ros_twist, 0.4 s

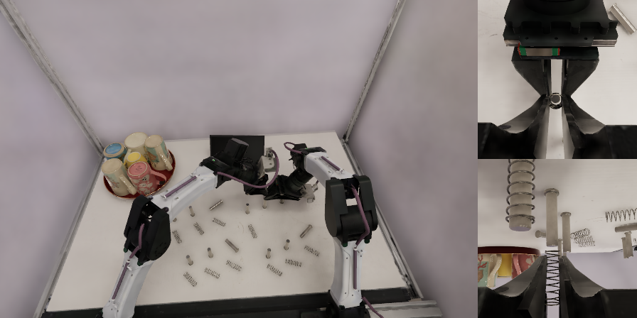R 395 -157 76, -1 50 -87, -100 0 1, 14. L 395 -145 118, -1 -83 -56, -100 -1 2, 15. Camera -105 -46 859, 66 -1 -75, -5 -100 -3

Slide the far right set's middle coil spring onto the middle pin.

right_twist: {linear: {x: -0.003, y: 0.000, z: -0.003}, angular: {x: 0.00, y: 0.00, z: 0.00}}
right_gripper: {position: 0.000}
left_twist: {linear: {x: 0.000, y: 0.000, z: -0.001}, angular: {x: -0.01, y: -0.01, z: -0.02}}
left_gripper: {position: 0.013}
